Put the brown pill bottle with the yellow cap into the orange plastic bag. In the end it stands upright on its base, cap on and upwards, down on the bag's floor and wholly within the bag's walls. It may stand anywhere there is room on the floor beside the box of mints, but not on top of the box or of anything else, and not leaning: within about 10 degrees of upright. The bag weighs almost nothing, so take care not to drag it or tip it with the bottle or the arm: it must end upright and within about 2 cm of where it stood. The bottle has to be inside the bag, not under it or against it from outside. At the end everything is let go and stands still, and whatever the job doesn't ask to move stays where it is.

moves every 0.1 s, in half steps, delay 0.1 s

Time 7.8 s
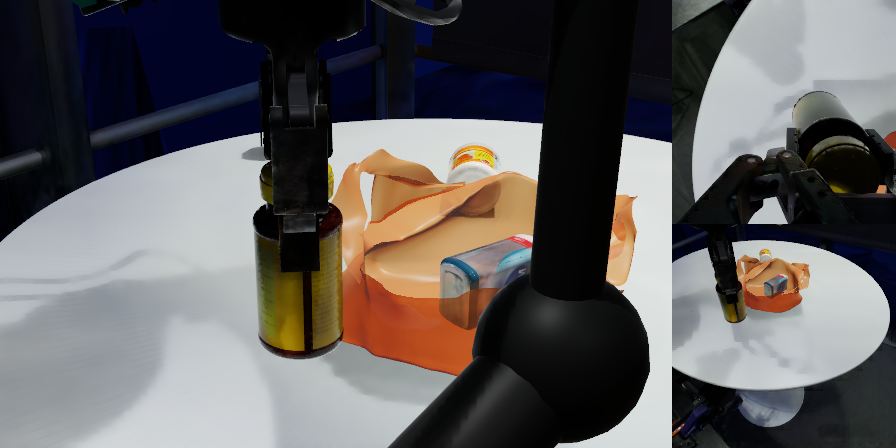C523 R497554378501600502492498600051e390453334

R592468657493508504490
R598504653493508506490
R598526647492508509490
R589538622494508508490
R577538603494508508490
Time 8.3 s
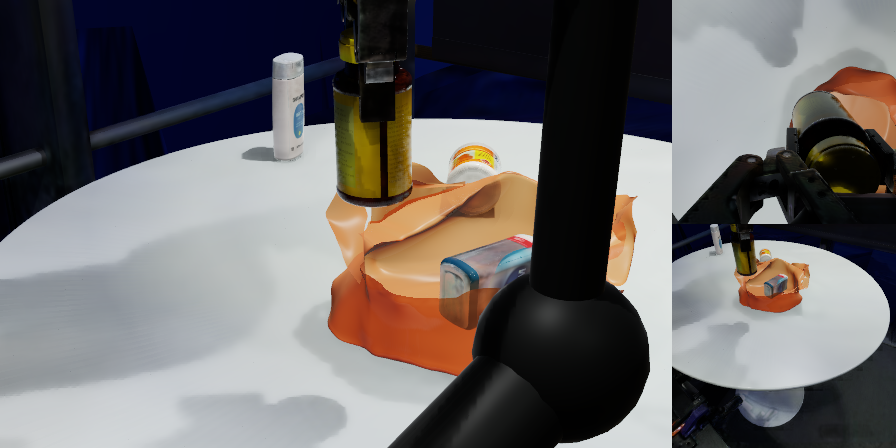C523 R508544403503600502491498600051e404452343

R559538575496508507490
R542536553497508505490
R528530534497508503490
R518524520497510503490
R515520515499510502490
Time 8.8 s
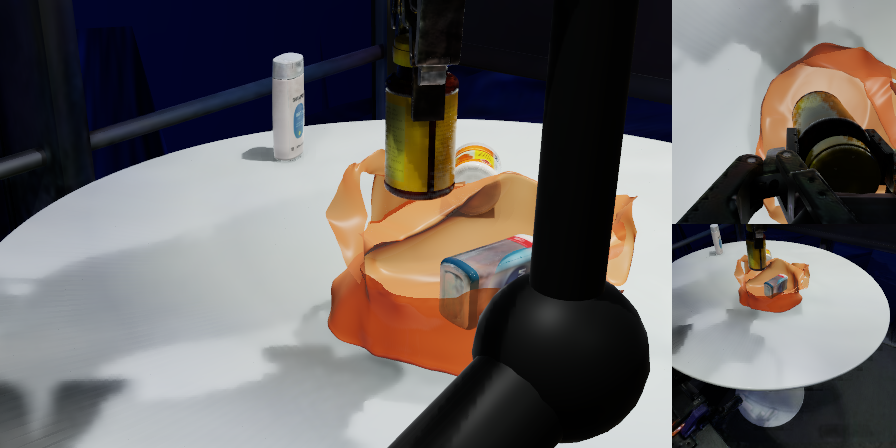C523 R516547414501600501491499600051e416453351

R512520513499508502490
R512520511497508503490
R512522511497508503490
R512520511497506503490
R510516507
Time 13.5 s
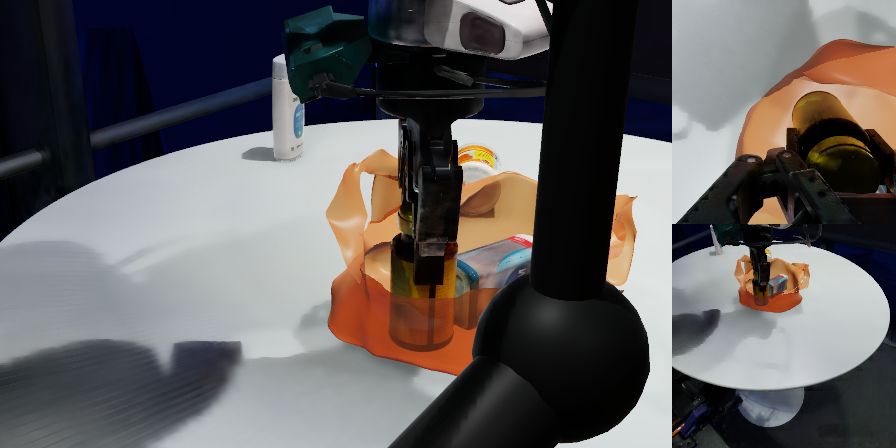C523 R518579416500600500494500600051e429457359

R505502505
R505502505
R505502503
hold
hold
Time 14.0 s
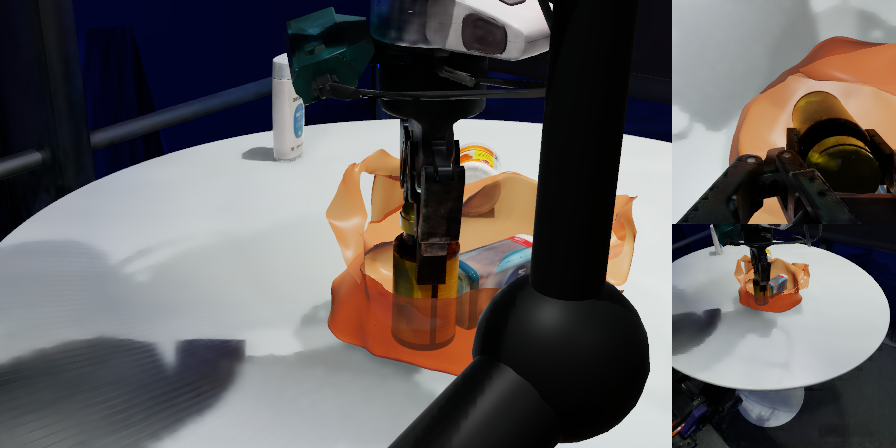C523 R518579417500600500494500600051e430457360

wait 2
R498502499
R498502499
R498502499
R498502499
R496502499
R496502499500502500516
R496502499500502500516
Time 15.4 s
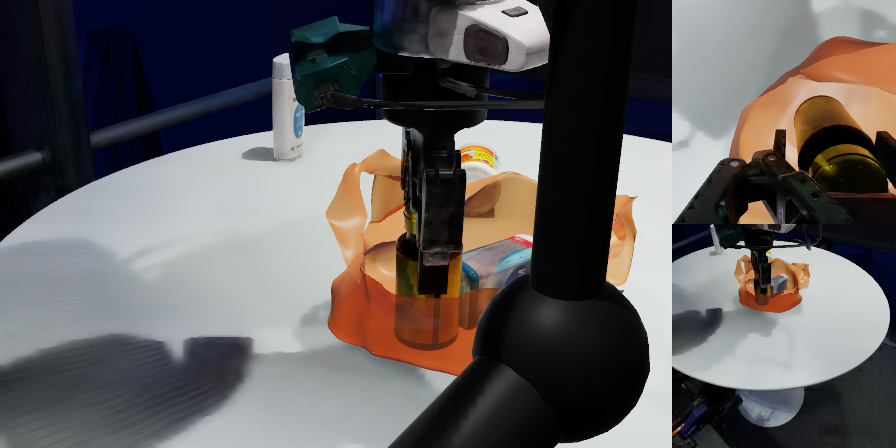C523 R518581417499600499495501600066e431458360

R500488500
R500488500
R500488500
R500492500
R498448499
R497402497
R495360497
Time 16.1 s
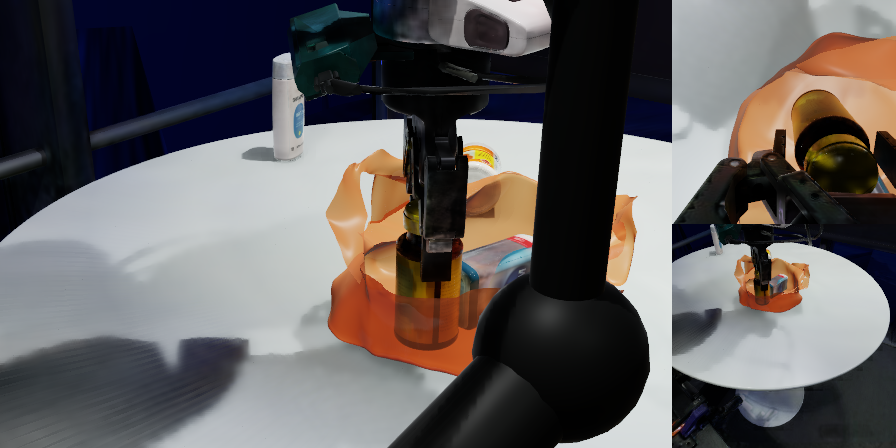C523 R519577417500600500495500600066e429457359

R495334497
R495376497
R495432497
R498484499
R499514498
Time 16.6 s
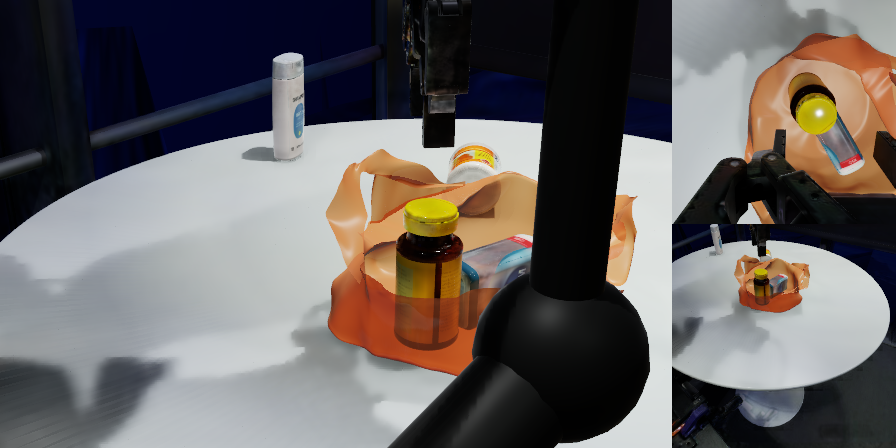C523 R518553417502600501495499600066e420453354

R502520499
R502518499
R502516499
R504510501
R505502503
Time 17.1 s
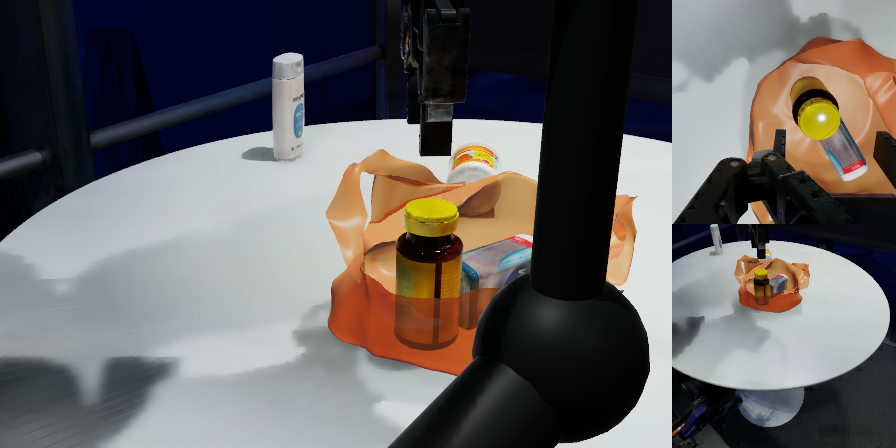C523 R518555417500600500495500600066e421454354

R505496503
R505492503
R505494503
R502496501
hold
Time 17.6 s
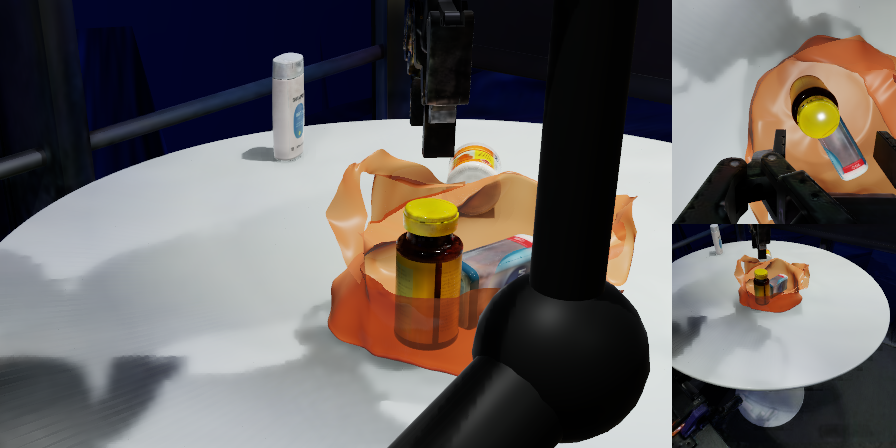C523 R518555417500600500495500600066e421454354

hold
hold
hold
hold
hold
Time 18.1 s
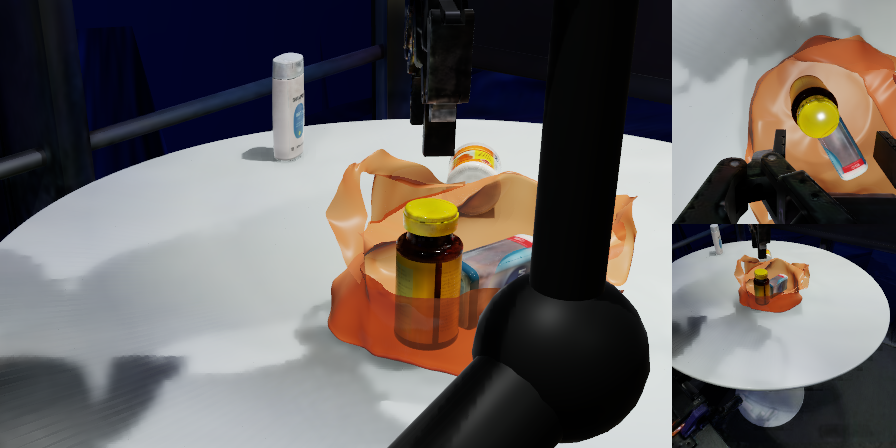C523 R518555417500600500495500600066e421454355

hold
hold
hold
hold
hold
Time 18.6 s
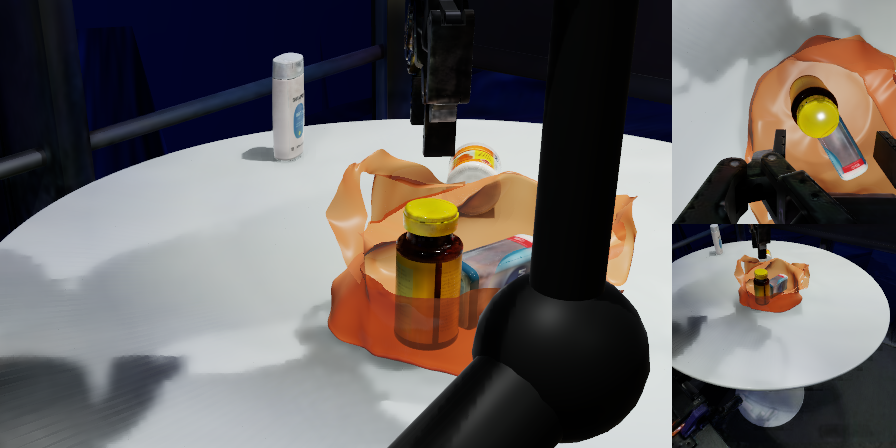C523 R518555417500600500495500600066e422454355

hold
hold
hold
hold
hold
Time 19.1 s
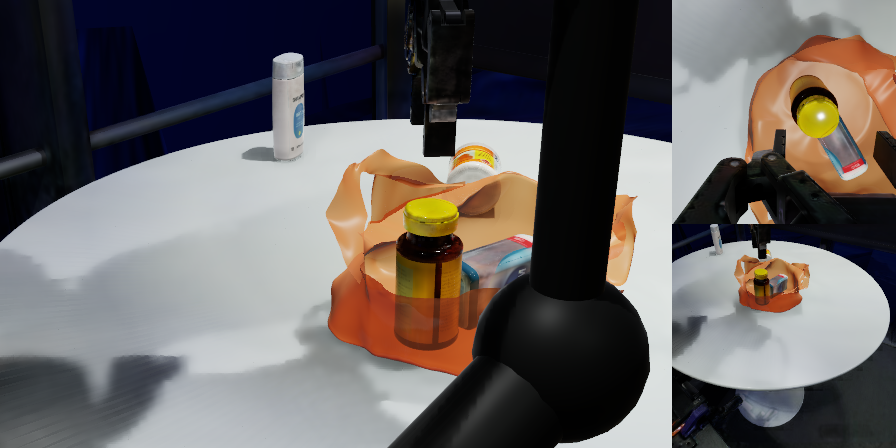C523 R518555417500600500495500600066e422454355

done
